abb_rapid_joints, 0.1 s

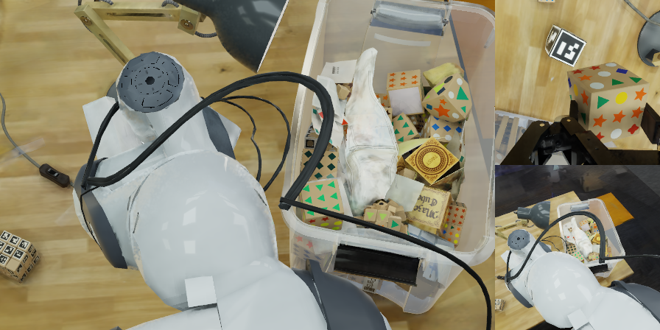R joints 0 5 -13 -137 -11 159 94, 561 -136 250, 27 -15 -95, 95 -12 29, 63. Camera 1 22 1237, 44 -21 -87, -42 -91 0
MoveAbsJ [-0.1,5.5,-13.0,-136.5,-10.7,159.2,93.7], vmax, fine, tool0;
g_MoveTo 63.5;

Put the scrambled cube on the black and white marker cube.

MoveAbsJ [4.4,9.8,-16.5,-136.3,-23.4,163.2,118.4], vmax, fine, tool0;
g_MoveTo 23.5;
